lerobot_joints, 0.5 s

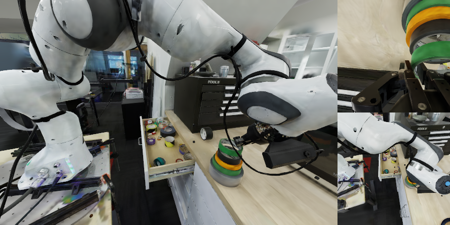R joints -48 45 14 -80 33 116 -128, 643 -323 167, 31 53 -79, -93 34 -14, 11. Camera 177 -538 457, 44 82 -36, 89 -46 3
{"j1.pos": -47.8, "j2.pos": 45.4, "j3.pos": 13.5, "j4.pos": -79.5, "j5.pos": 33.0, "j6.pos": 115.5, "j7.pos": -127.8, "grip.pos": 13}

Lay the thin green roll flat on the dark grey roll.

{"j1.pos": -47.4, "j2.pos": 48.0, "j3.pos": 13.3, "j4.pos": -77.5, "j5.pos": 32.8, "j6.pos": 115.6, "j7.pos": -127.2, "grip.pos": 0}
